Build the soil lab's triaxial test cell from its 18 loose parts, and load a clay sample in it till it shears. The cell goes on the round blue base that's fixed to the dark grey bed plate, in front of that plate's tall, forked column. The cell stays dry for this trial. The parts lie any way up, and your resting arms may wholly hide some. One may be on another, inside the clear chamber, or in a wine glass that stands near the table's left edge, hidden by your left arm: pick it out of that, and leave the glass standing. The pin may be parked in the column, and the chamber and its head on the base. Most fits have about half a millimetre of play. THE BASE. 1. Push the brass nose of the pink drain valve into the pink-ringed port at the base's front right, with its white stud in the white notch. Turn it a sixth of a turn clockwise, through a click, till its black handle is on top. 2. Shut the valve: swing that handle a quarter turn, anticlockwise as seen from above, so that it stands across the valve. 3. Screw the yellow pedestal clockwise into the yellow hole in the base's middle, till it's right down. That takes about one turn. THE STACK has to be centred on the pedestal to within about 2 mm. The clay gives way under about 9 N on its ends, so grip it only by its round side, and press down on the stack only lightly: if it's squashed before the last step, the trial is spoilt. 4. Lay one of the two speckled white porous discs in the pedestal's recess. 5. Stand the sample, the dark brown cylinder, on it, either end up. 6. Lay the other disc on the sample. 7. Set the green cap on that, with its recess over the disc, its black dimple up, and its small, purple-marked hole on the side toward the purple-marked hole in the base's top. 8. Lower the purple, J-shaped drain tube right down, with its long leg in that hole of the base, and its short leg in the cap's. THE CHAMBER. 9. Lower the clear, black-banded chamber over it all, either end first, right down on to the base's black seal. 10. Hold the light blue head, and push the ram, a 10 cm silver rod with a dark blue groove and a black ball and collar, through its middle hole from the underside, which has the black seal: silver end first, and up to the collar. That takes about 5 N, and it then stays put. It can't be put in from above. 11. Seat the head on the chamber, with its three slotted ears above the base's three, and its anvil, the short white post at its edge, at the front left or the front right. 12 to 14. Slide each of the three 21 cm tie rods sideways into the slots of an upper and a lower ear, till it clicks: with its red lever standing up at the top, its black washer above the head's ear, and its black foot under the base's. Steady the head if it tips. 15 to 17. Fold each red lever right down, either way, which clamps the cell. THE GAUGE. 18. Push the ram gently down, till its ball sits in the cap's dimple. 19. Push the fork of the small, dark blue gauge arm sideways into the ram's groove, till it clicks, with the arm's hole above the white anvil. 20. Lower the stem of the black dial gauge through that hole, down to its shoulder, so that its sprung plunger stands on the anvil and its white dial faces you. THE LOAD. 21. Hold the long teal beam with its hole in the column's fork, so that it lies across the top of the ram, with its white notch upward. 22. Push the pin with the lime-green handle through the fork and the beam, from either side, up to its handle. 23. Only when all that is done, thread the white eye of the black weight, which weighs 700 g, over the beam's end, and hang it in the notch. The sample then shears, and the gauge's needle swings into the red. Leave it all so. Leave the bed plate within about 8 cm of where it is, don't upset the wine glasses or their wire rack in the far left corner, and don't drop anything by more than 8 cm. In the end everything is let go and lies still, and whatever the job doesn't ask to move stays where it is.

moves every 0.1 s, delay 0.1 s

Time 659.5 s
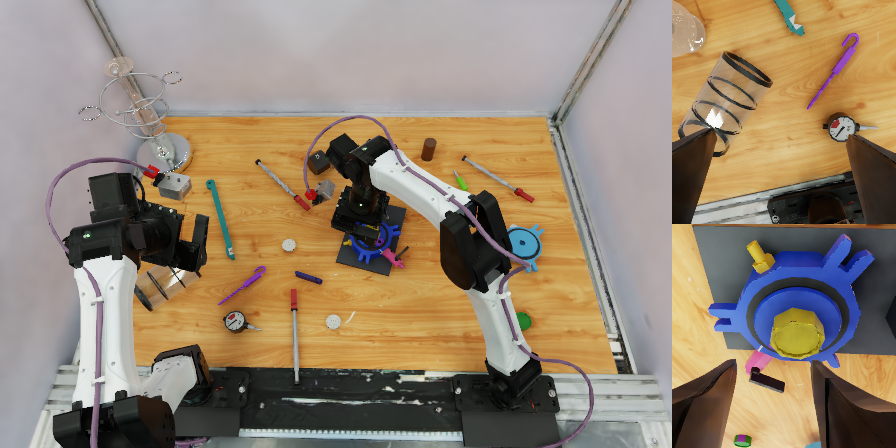C559 R515720371487599499525504597055 L424692351516583554596500472093

R461469449509471518500
R466486443506473515500
R468497442504475513500
R469506443504479511500
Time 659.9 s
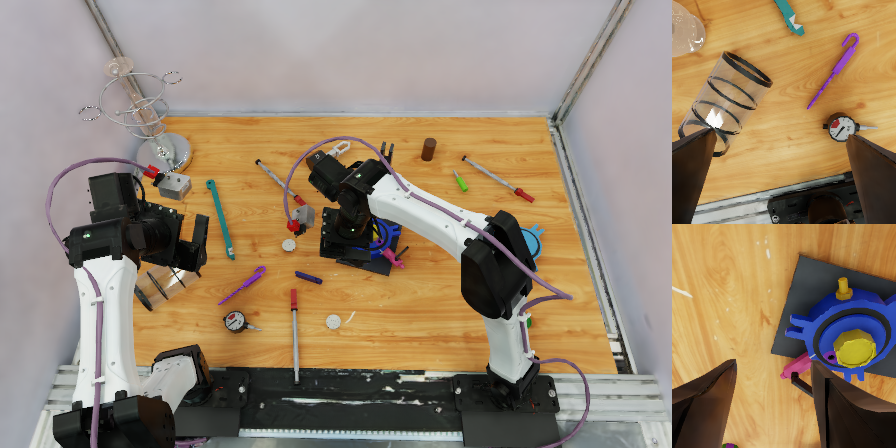C559 R506716353478598499500501600055 L424692351516583554596500472093

R469508445504483511500
R470510453505487511500
R471512459505491510500
R475513470504495509500
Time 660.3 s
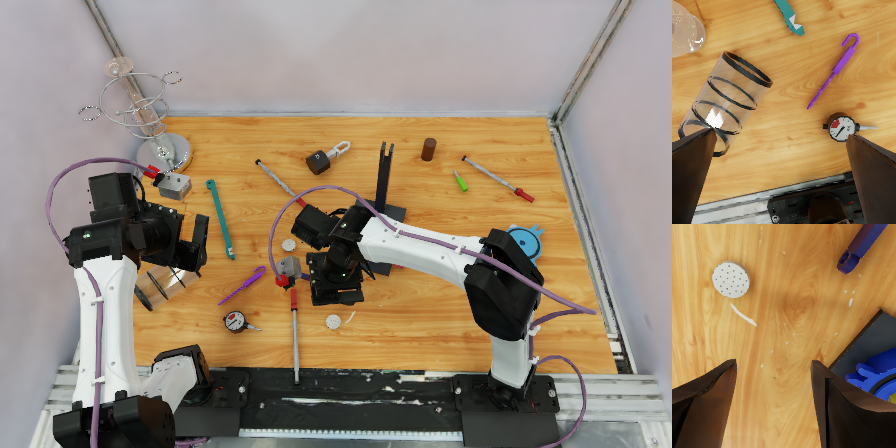C559 R500724336477597495482501598055 L424692351516583554596500472093

R479514478503498508500
R490510485501499505500
R500508488499498502500
R502504492
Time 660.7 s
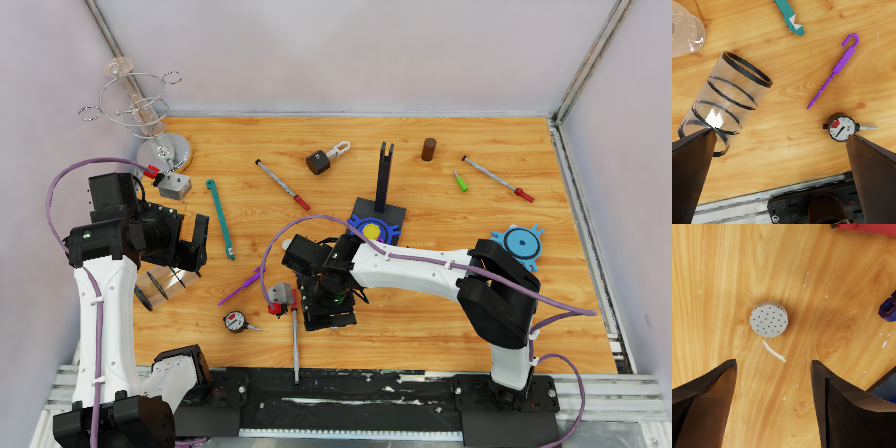C559 R496729329475597494480501598055 L424692351516583554596500472093

R502502494
R500499495
R499499496
R498498496
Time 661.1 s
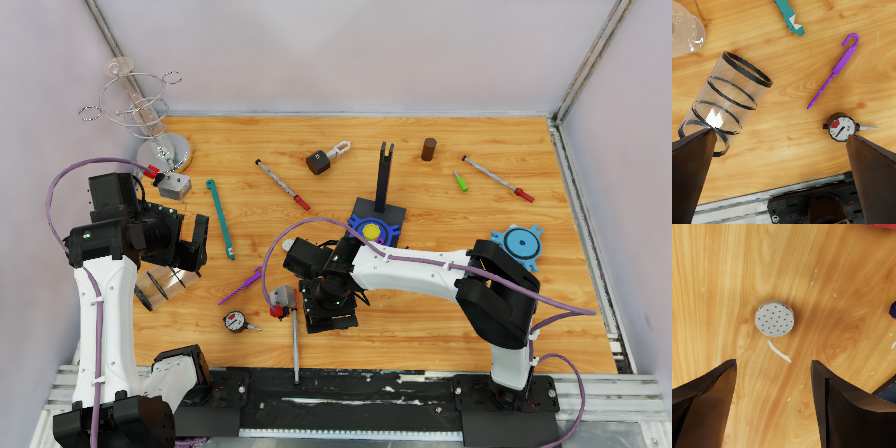C559 R497729329476597494480501598055 L424692351516583554596500472093

R498498496
R498498496
R497496498
R496494499501499503500
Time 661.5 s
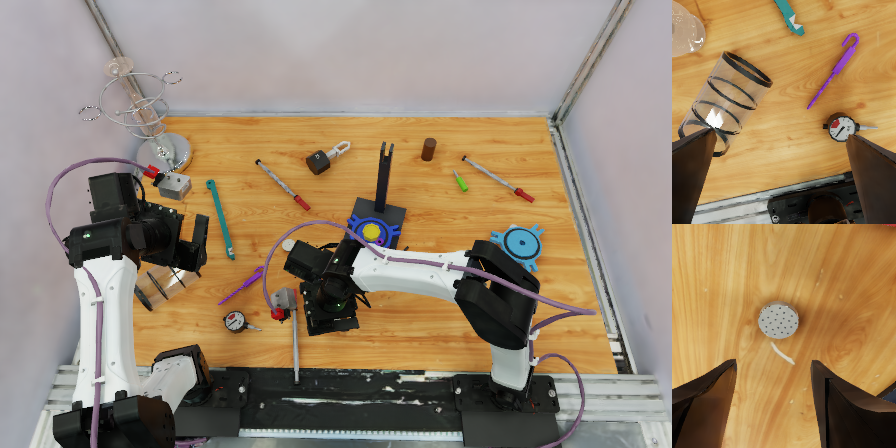C559 R498731328477597493479502598055 L424692351516583554596500472093

R496493500
R497494500
R499496500
hold
